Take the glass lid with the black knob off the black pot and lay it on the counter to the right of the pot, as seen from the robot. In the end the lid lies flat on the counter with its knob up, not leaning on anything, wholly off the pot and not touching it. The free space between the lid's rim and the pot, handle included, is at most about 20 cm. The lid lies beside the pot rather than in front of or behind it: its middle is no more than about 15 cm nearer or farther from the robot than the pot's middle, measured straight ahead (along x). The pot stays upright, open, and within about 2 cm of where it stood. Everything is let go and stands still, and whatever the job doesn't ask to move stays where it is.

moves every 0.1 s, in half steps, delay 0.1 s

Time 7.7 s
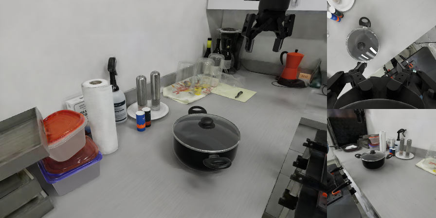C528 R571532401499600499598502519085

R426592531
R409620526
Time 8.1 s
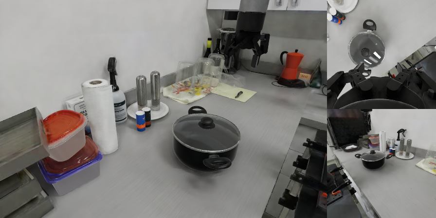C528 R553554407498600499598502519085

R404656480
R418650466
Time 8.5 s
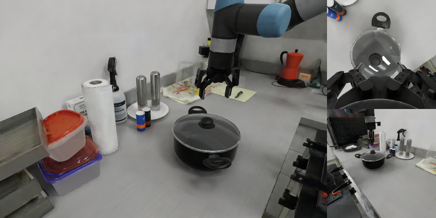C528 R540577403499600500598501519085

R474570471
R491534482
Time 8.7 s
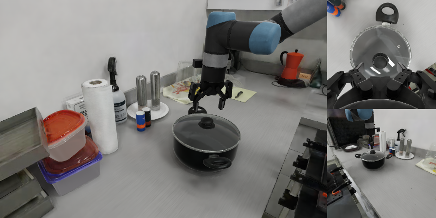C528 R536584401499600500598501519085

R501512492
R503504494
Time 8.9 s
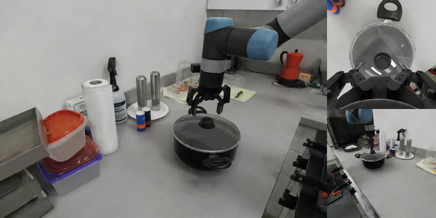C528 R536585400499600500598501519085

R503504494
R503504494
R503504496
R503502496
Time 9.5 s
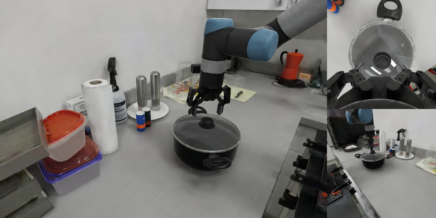C528 R536585399499600499598501519085

hold
hold
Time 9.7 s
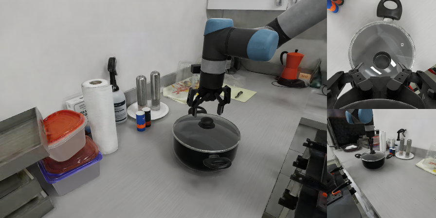C528 R536585399499600499598501519085

R500506500500500498477
R502510500500500498477
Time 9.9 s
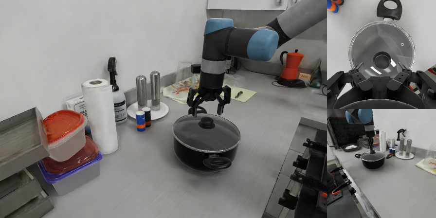C528 R536586399500600499598501519084

R502512502500500498477
R502510502502500500492
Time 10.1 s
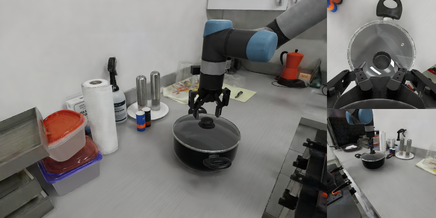C528 R537587399500600500598500519062

R501510504
R501510504
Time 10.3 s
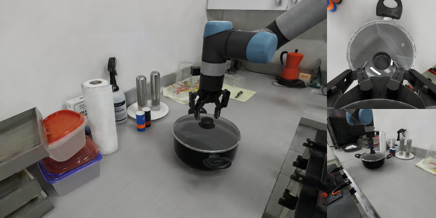C528 R537588399500600500598500519061

R501510504
R502510502
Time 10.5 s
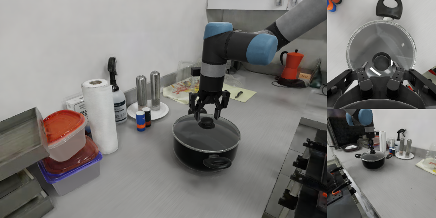C528 R537588399500600500598500519061

R504508503
R503508505
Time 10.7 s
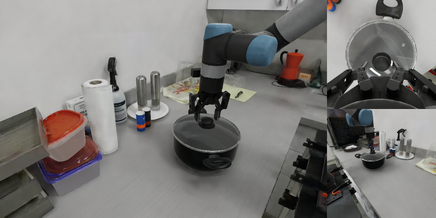C528 R537589399500600500598500520061

R501506504
R501508504
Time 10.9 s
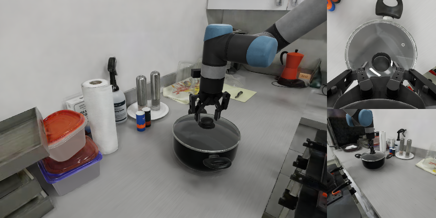C528 R537590400500600500598500520061

R501506504
R501506504
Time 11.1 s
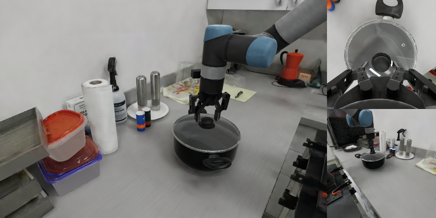C528 R537590400500600500598500520061

R501502504500500500460
R501498504500500500460
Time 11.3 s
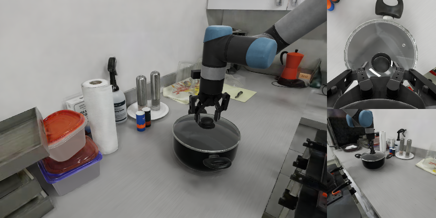C528 R537590400500600500598500520061

R501496504500500500460
R501494504500500500460
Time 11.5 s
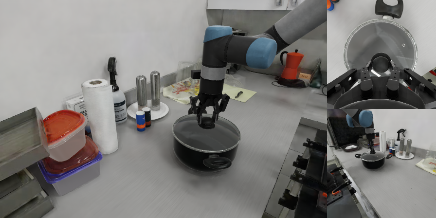C528 R537590399500600500598500520042

R499494504500500500460
R499492504500500500460
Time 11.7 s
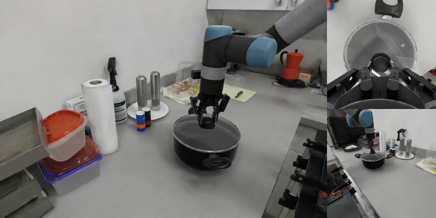C528 R538590399501600500598499520042

R497492506500502502460
R497492506
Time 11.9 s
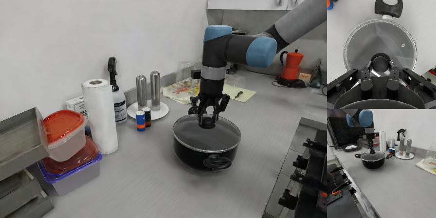C528 R538590399501600499598499520042

R497494506
R499494506
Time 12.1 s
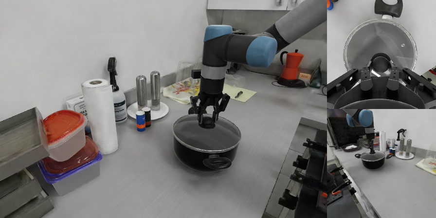C528 R537590399500600499598500519042

R499496506
R499496506
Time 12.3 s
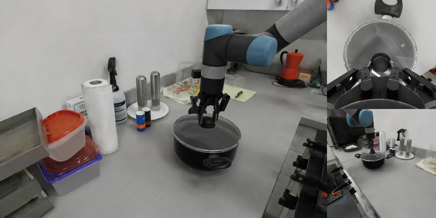C528 R537589400500600499598500519042

R497498504
hold
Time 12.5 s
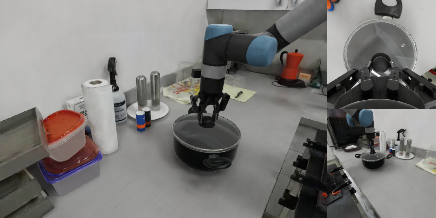C528 R537589400500600499598500519042

hold
hold
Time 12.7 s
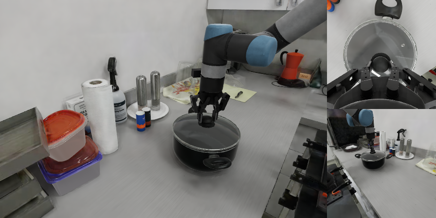C528 R537589400500600499598500519042

hold
R500488500
R500476500
R500466500
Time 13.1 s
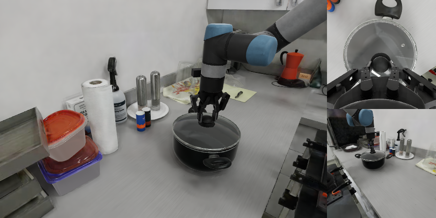C528 R537587400500600499598500519042

R500466500
R500466500
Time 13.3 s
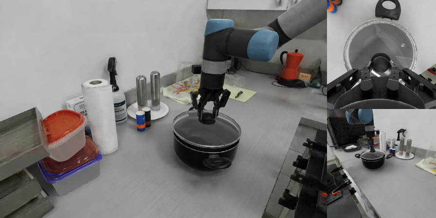C528 R537584400500600499598500519042

R500470500
R500480500
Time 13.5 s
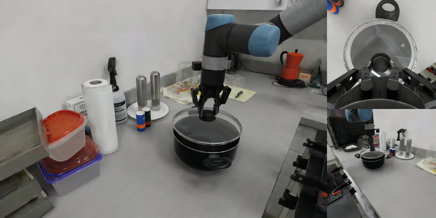C528 R537581400500600499598500519042

R500492500
hold
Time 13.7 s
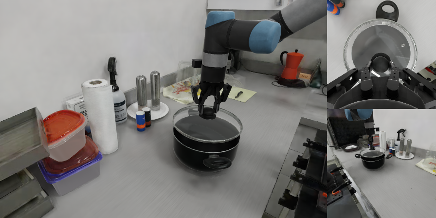C528 R537581400500600499598500519042

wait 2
R506500515
R523500558
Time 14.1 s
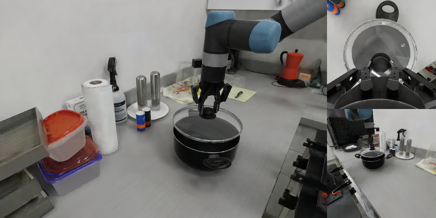C528 R538581402500600500598500519042

R550500616
R584502666
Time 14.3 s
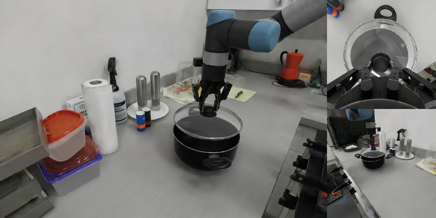C528 R541580409500600500598500519042

R617504691
R646504698
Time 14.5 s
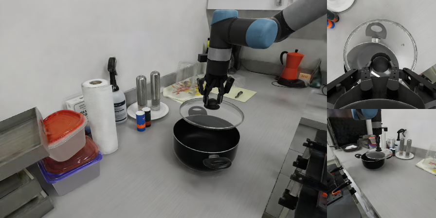C528 R554580431500600500598501519042

R662504685
R665506655
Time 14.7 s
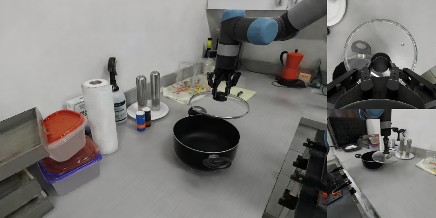C528 R569581447500600500598501519042

R643506615
R596506568
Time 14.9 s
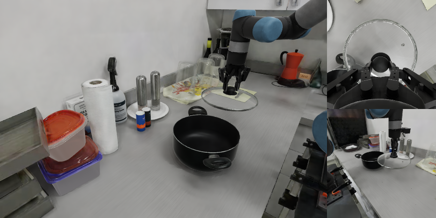C528 R581581457500600500598500519042

R544504531
R511504508
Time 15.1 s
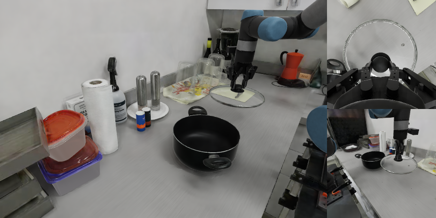C528 R584581460500600500598500519042

hold
hold
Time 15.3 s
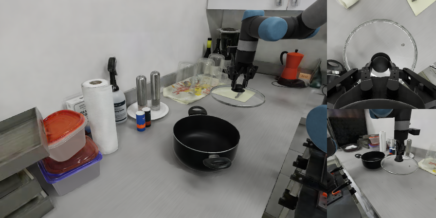C528 R585581460500600499598500519042

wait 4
R500520502
R499568508
R499626508
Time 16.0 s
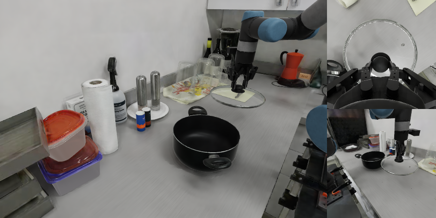C528 R584585461500600500598500519042

R500662502
R502656490
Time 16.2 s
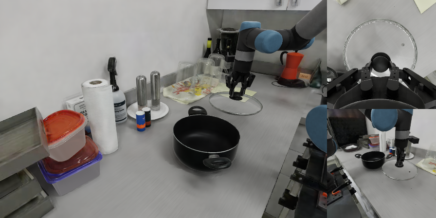C528 R584599461500600500598500519042

R502612486
R502554488
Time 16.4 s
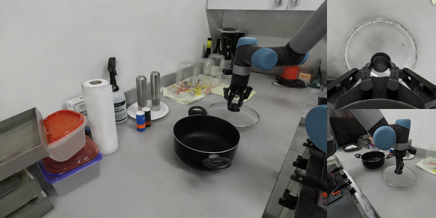C528 R584612460500600500598500519042

R501514494
hold
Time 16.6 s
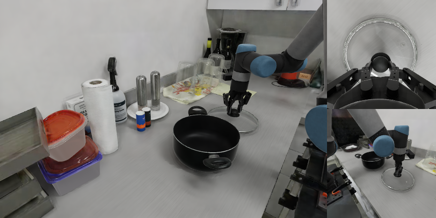C528 R585613460500600499598500519042

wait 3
R500502500
hold
R500506500
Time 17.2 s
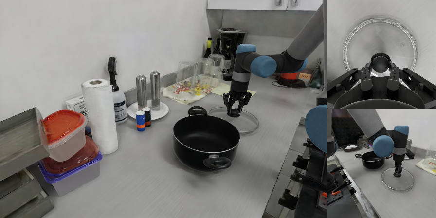C528 R585614460500600500598500519042

R500506500
R500508500
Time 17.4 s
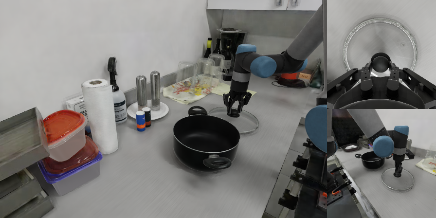C528 R585614460500600500598500519042

R500508500
R500508500
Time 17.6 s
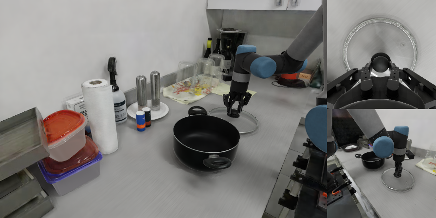C528 R585614460500600500598500519042

R500506500
R500504498
